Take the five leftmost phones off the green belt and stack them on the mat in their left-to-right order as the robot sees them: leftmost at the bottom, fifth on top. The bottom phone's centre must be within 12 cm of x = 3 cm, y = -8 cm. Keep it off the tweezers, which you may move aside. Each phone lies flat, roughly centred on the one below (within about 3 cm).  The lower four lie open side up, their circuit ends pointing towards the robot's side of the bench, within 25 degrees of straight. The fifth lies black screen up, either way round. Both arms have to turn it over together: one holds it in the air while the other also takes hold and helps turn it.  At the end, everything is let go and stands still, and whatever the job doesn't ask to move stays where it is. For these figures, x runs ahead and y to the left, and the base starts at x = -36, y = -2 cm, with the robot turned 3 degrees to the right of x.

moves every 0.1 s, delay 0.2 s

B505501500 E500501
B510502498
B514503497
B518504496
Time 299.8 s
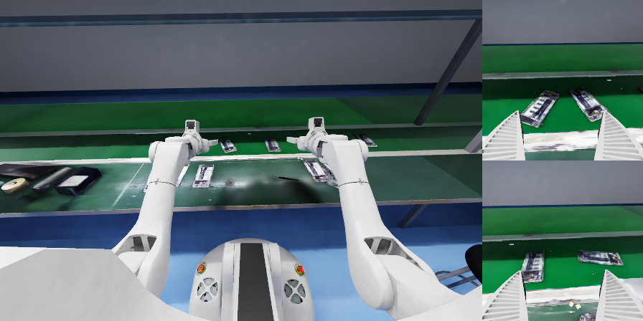C537 R571606438504541591600499497119e555589281 L453609439502545589600500498119e440589283 E500536

B520505496
B521506495
B521506495
B522506495
B521506495
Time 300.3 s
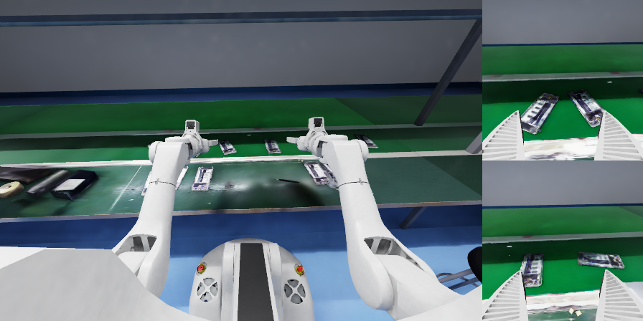C536 R569601443504541591600499496119e552584286 L451605445502545589600500498119e437584288 E500536

B521506495
B521506495
B521506495
B522506495
B522506495
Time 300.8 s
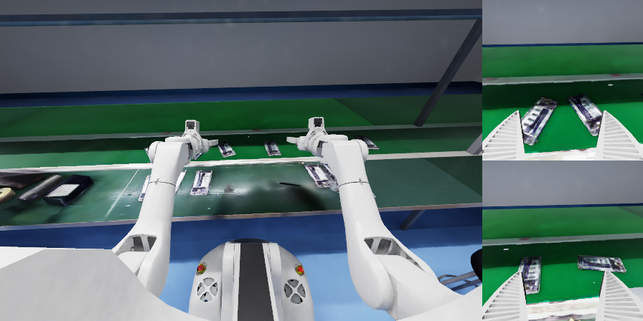C536 R570605440504541591600499496119e553588283 L452609441502545589600500498119e439589285 E500536

B522506495
B521506495
B521506495
B521506495
B521506495
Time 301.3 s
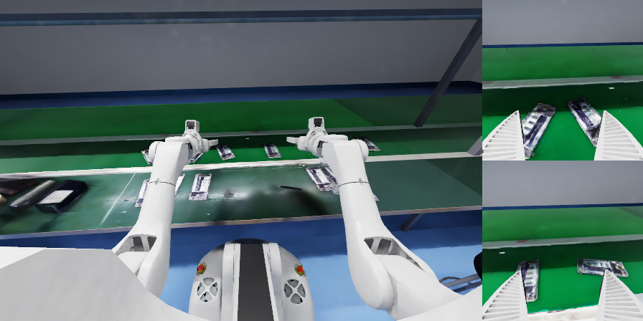C537 R572606439504541591600499496119e554589282 L454609441502545589600500497119e440589285 E500536

B521507496
B521507495
B521507495
B521506495
B522506495
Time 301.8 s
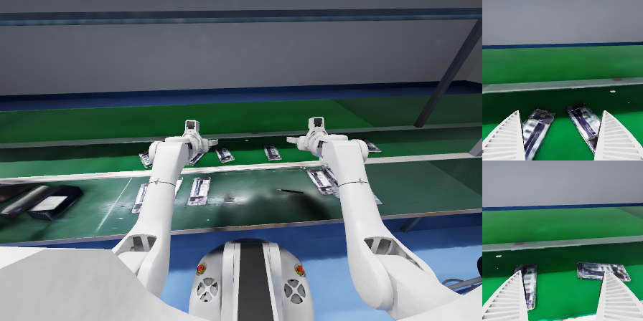C536 R570606439505541591600499495119e552589282 L452610441503545589600500497119e438589284 E500536

B522506495
B522506495
B521506495
B521506495
B521506496
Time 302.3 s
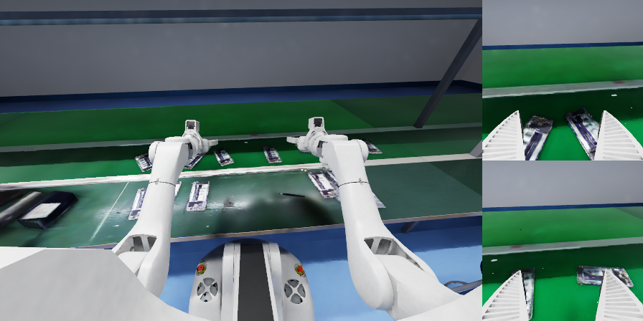C537 R572609439506541591600499494119e552592282 L454612443504545589600500496119e437592287 E500536

B521506495
B521506495
B521507495
B521507495
B521507495
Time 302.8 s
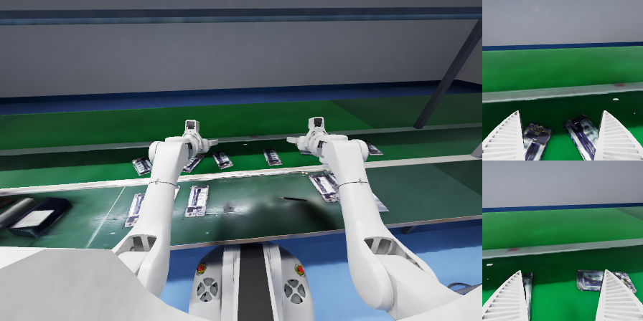C536 R572605439504541591600499496119e554588282 L454609441502545589600500497119e440589284 E500536

B521506495
B521506495
B521506495
B521506495
B521506496
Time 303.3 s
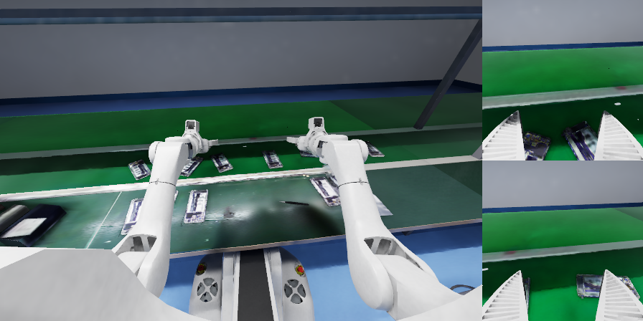C536 R569607442504541591600499496119e552590285 L451610444502545589600500498119e437590288 E500536

B521506495
B521506495
B522506495
B522507495
B522507495
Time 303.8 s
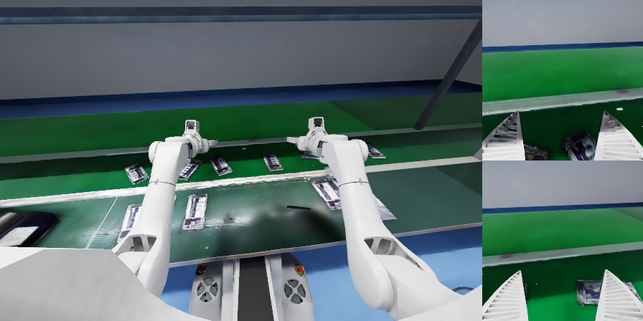C537 R575610439504541591600499496119e557593282 L456614441502545589600500497119e442593284 E500536

B521507495
B521506495
B521506495
B521506495
B521506495
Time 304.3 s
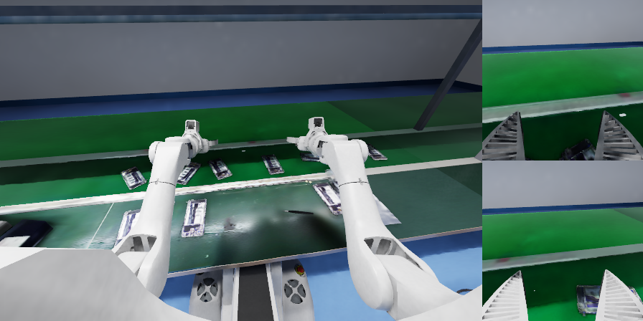C536 R570608439504541591600499496119e552591282 L452612441502545589600500498119e438591284 E500536

B521506496
B521506495
B521506495
B521507495
B516506497
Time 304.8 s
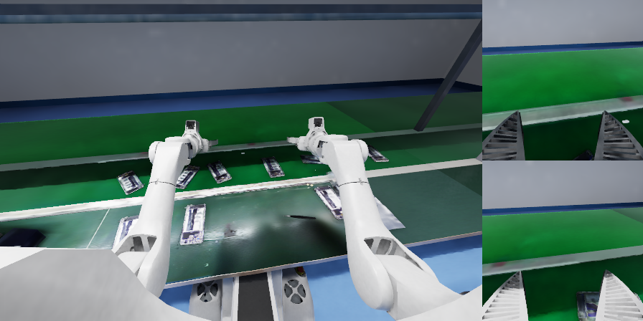C537 R572608439504541591600499496119e554591282 L454611441502545589600500497119e440591284 E500536

B511505498
B507504499
hold
hold
hold
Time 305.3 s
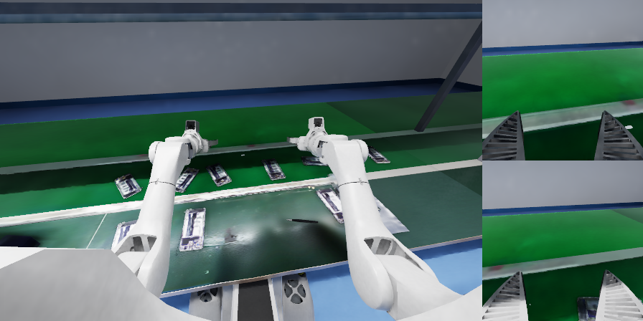C536 R571611438503541591600499497119e555594280 L452615438501545589600500499119e440594281 E500536

hold
hold
R501499498499498500481 L496499498499501500481
R502497497498497500481 L492497496498502500481
R506498493495494500494 L481499490494504500493
R509498491493491500500 L474500486492506500500
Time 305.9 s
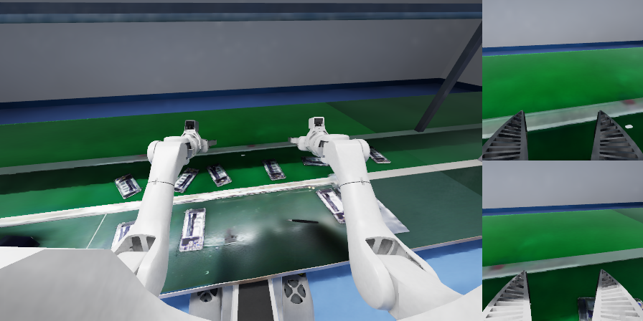C536 R570611437502542591600498499102e557594281 L451615438502546589600500498103e438594282 E500536

R513499489493491499500 L466500485492505501500
R513499489493491499500 L466502484492504502500
R513500489493491499500 L467503484492503501500
R514501489493491498500 L467503484492501501500
R513503489493490498500 L466505484491500501500
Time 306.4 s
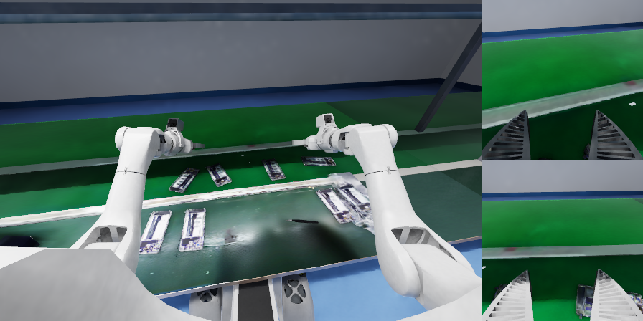C536 R573612431487552584599499516099e570592285 L438617430509557581599500489099e425589283 E500536

R511504489492490498500 L467505484491499501500
R510502493495495498500 L477502490495499501500
R509501493496494498500 L479503490495498500500
R505504489493490498500 L474507485492496500500
R512502490493490497500 L466506483491494501500
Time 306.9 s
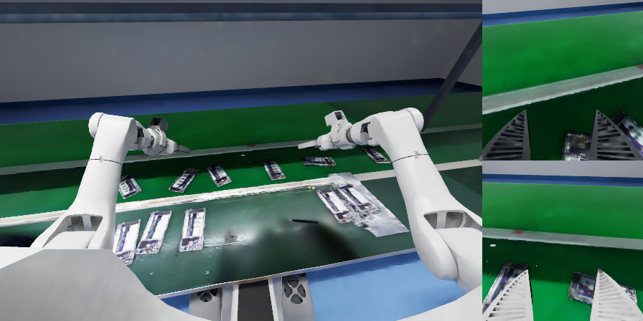C536 R577614426477562575595499530099e586586289 L424619423508568573599500490099e414581284 E500536

R511497496497495498500 L467504485493495502500e459462495
R511499495497494498500 L458505482492492502500e465463496
R506503490494490497500 L454504482491490502500e473467499
R513501490494490496500 L455503484492489502500
R515499490494490496500 L460504484492488501500
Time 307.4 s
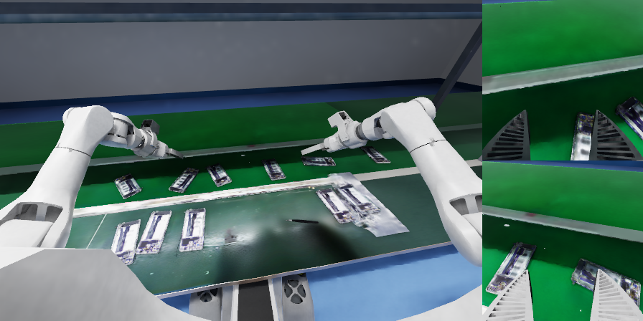C536 R579617420468571563589500545099e597579291 L414623416503576565600498497099e400569283 E500536

R515502488493488495500 L466507483492488500500e492482504
R514499492495491495500 L472504487494490500500
R518497493496491495500 L471503489495488500500
R516503487494487494500e515475507 L473507486493486498500
R518501488495488493500e513475507 L474507486493486497500e500492508
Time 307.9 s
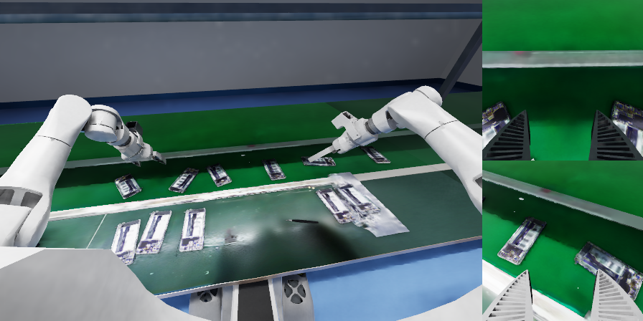C536 R584621413462580546579501562099e606568294 L396626408490584553598500518099e395560284 E500536

R517495493497490494500 L477505488495487498500e499491506
R513499493497491495500 L476503490496487499500
R511501493497492496500 L479504491496488498500
R509502493498493496500e507485503 L462494492498485500500
R508502493498494496500e508485502 L470492496500487500500
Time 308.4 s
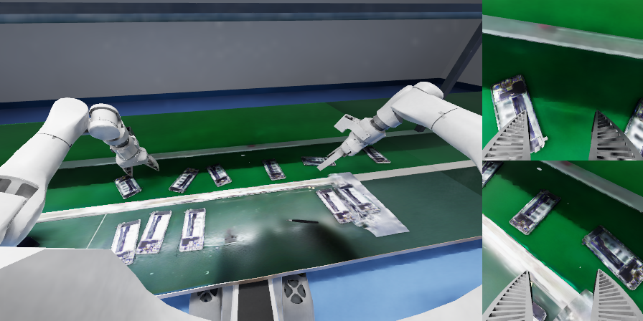C536 R590625405463588530565501576099e610559298 L388633400484590540593500538099e394553287 E500536

R512497497499495496500 L474491498500489500500
R508500495499494497500 L481495498500491499500
R508504493499495497500 L483494500500491499500
R508506492499496497500e507491499 L486499497499492499500
R508507494499497498500e508491497 L485493500501492499500
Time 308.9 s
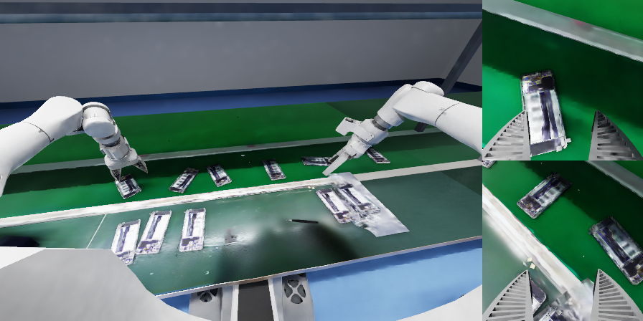C536 R593627401465591523557501582099e612555298 L377634397478592533585501553099e390539288 E500536

R507500500 L487496499501492499500
R504500501 L491497500501494499500
L492496501501495499500
L493500498500496500500
Re504491500 L493499499500496500500
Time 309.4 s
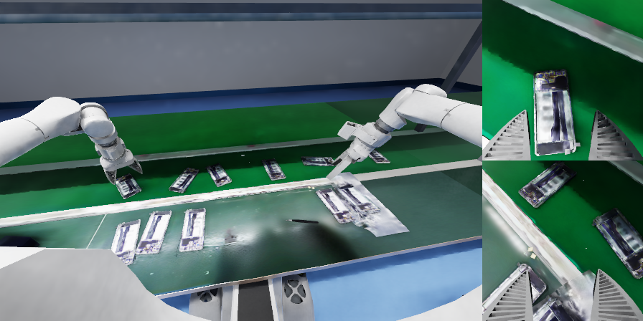C536 R596630398467592521554501584099e614553297 L372635394476593529577500563099e390534289 E500536

Re505490500 L496498501501497499500
R502492506 L495498501501497499500
R499499501 L495502500500497500500
L496503499500497500500e501493503
L498501500e500491502
